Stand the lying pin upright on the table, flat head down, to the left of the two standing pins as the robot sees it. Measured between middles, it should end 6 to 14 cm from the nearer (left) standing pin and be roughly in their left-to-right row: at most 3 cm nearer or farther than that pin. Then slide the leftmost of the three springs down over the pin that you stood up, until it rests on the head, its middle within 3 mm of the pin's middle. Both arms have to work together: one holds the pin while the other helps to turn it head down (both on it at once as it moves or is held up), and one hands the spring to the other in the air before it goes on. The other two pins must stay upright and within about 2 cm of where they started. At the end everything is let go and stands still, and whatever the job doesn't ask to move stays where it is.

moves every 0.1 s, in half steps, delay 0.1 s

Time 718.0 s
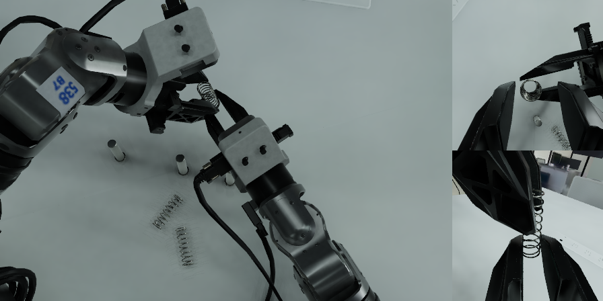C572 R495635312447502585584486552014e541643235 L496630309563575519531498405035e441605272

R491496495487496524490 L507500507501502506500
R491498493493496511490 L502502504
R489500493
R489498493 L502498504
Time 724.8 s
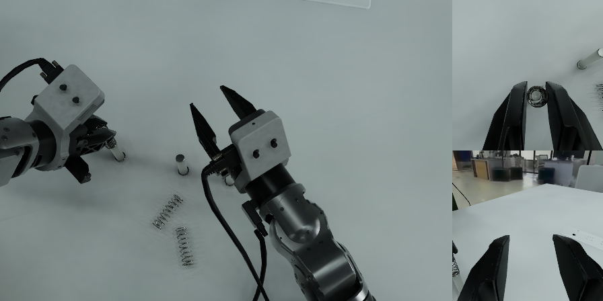C572 R494635311446502584584501554037e539643234 L463654309546577543569498428015e423615251

L502510500
L502510500
L502510500
L500512500
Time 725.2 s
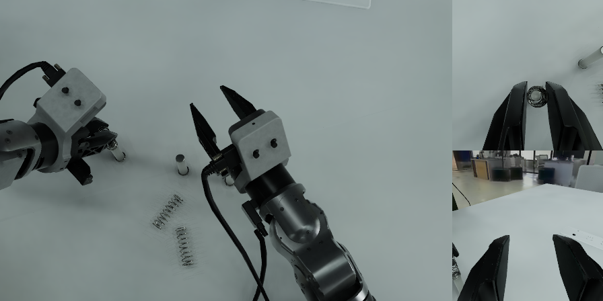C572 R494635311446502584584501554037e539643234 L463655308547577543569498428015e423616251

L502512500
L502514500
L502512502
L502514500
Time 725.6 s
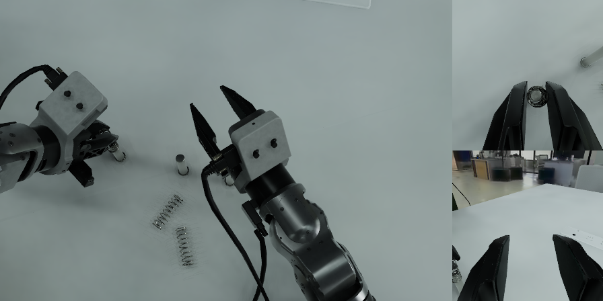C572 R494635311446502584584501554037e539643234 L463658309546577543570498428015e423617251

L502514500
L502514500
L500514500
L500514500
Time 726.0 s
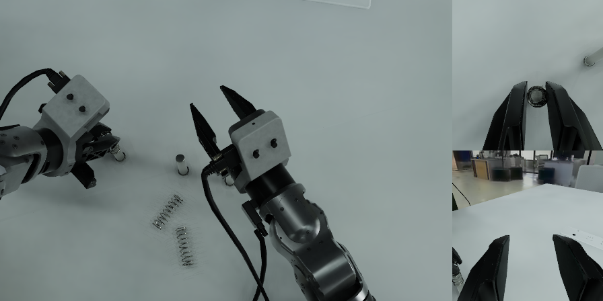C572 R494635311446502584584501554037e539643234 L463660309546577543570498428015e424618250

L502512500
L502512500
L502514500
L502514500
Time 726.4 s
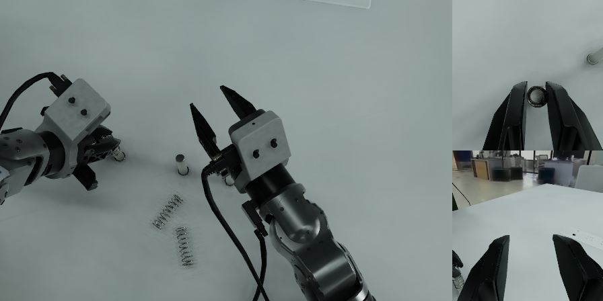C572 R494635311446502584584501554037e539643234 L463662309546577543570498428015e424619250

L502514500
L502514498
L504514500
L504514500
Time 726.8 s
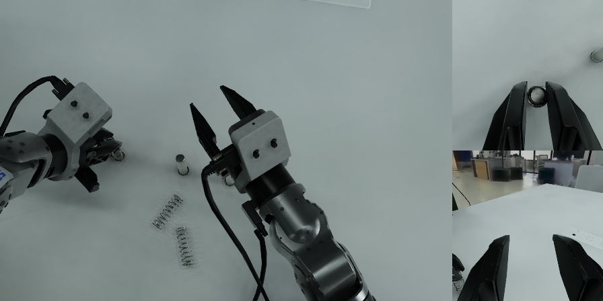C572 R494635311446502584584501554037e539643234 L463664309546577543570498428015e424620250

L502514500
L502512500
L502514500
L504514500
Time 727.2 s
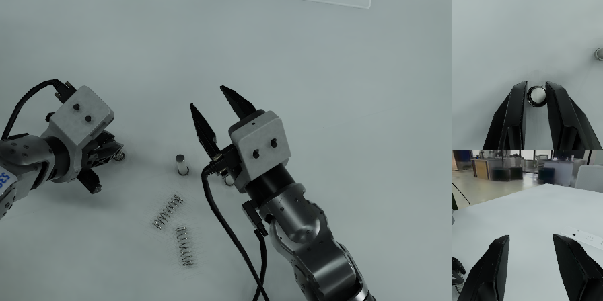C572 R494635311446502584584501554037e539643234 L463667309546577544570499428015e425621250

L502514498
L500500500
L500500500
hold
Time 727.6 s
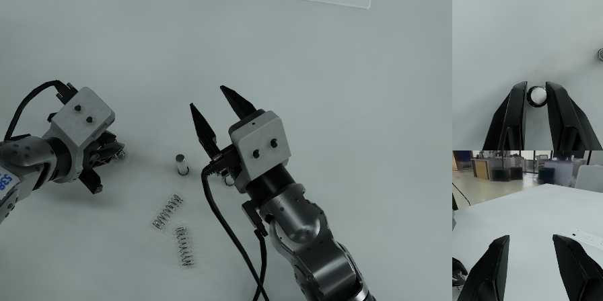C572 R494635311446502584584501554037e539643234 L463667309547577544570499428015e425622250

hold
hold
hold
L502500500500500500525
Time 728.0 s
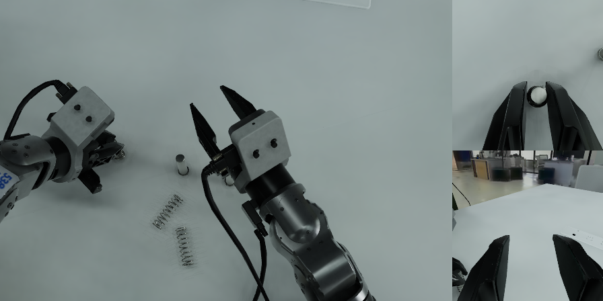C572 R494635311446502584584501554037e539643234 L463668309547577544570499428015e425622250

L502500500500500500525
L502500500502500500520
hold
hold
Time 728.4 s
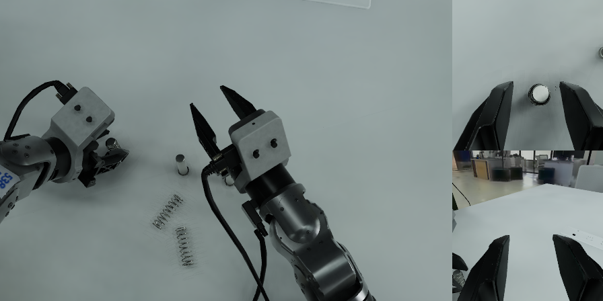C572 R494635311446502584584501554037e539643234 L462668309546577543570499428039e425622250

hold
hold
L489474489
L477450477
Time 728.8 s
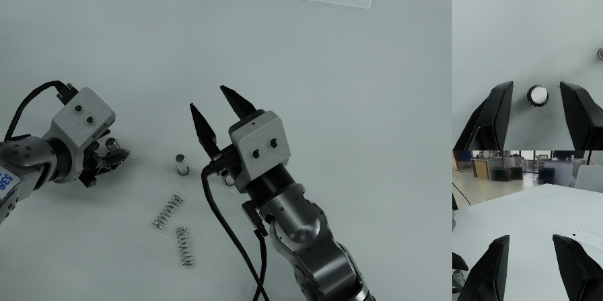C572 R494635311446502584584501554037e539643234 L462667309546577544570499428039e423619248

L467418464
L467400462
L483424478
L504450500505502493500
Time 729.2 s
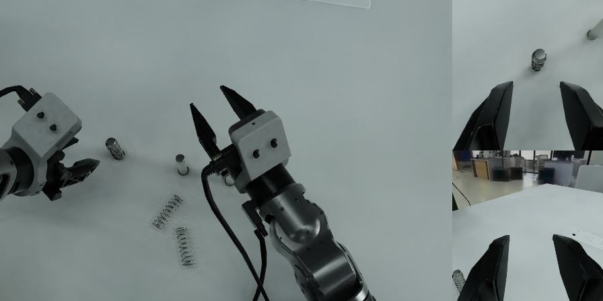C572 R494635311446502584584501554037e539643234 L454655301543579543570500429039e419611243

L511476511505500493500
L500494504
hold
hold
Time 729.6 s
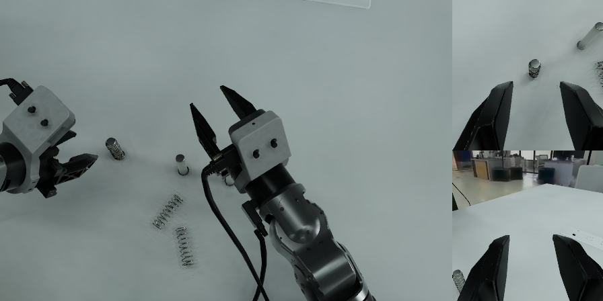C572 R494635311446502584584501554037e539643234 L456652302546577544570500428039e419608243

hold
hold
hold
hold
hold
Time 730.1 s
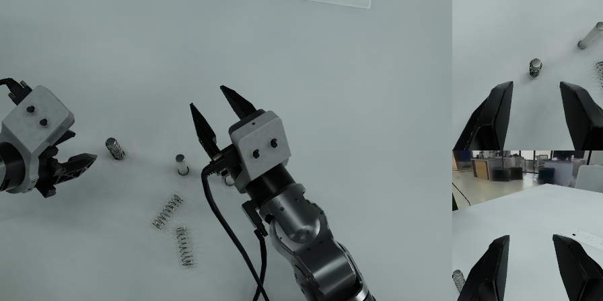C572 R494635311446502584584501554037e539643234 L455652302546577544570499429039e419608243

hold
hold
hold
hold
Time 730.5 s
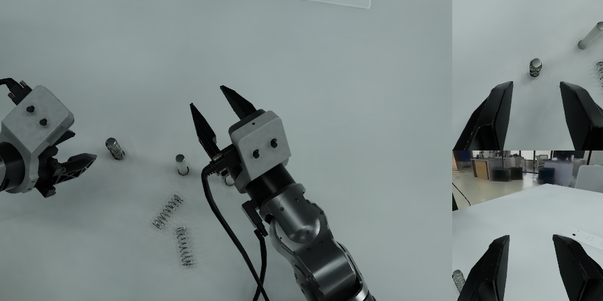C572 R494635311446502584584501554037e539643234 L455652302546577544570499429039e419608243

hold
hold
hold
hold
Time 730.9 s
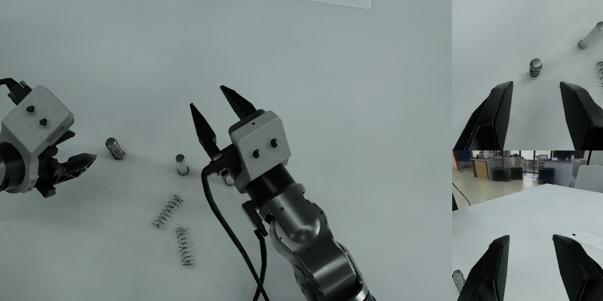C572 R494635311446502584584501554037e539643234 L455652302546577544570499429039e419608243

done
